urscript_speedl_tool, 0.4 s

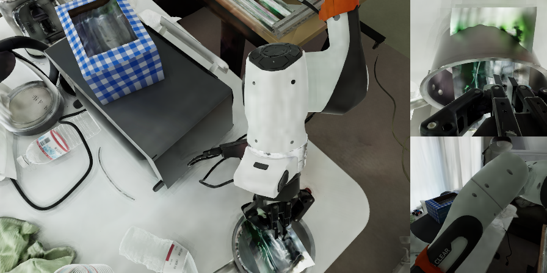R 132 537 60, 13 83 -55, 97 0 24, 11. Camera 610, -1 89 45, 100 2 0

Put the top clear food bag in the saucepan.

speedl(in_tool([0.000, 0.000, -0.001, 0.00, 0.00, 0.00]), a=5)
rq_move(254)
